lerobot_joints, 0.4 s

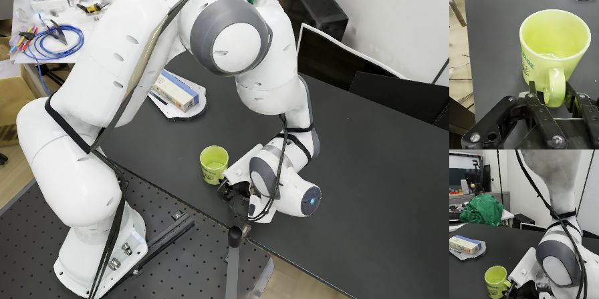R joints -24 44 -17 -132 69 118 2, 320 -122 60, 19 74 -65, 96 -27 -3, 36. Camera -144 -395 1010, 48 29 -83, 51 -86 0
{"j1.pos": -23.9, "j2.pos": 44.4, "j3.pos": -17.5, "j4.pos": -132.3, "j5.pos": 68.7, "j6.pos": 117.9, "j7.pos": 1.5, "grip.pos": 41}

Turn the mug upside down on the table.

{"j1.pos": -23.9, "j2.pos": 46.5, "j3.pos": -17.2, "j4.pos": -130.8, "j5.pos": 71.1, "j6.pos": 117.8, "j7.pos": -0.6, "grip.pos": 41}
